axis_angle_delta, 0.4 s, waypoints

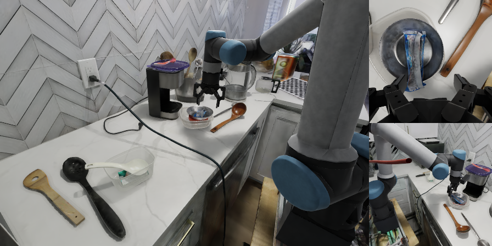R 495 -164 125, 0 0 -100, -92 -40 0, 75. Camera 143 507 472, 50 -70 -52, -80 -60 3

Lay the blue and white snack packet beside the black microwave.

position: 3.7 -0.9 -2.1; rotation: 0.27 0.36 -0.89 0.1; gripper: 5.2
